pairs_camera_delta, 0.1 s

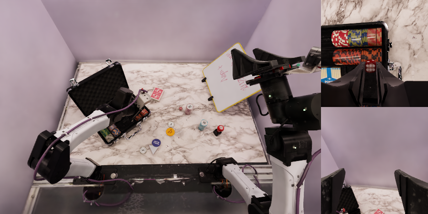R 236 -147 453, -26 -96 7, 88 -21 43, 83. L -126 26 893, 44 -8 90, 62 75 -24, 16. Camera 889, 2 -51 -86

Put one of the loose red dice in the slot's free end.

R: position x=+0 y=+0 z=+0 | L: position x=-36 y=-14 z=+2 rotation rx=+3.1 ry=+0.8 rz=-1.4 grip=-15
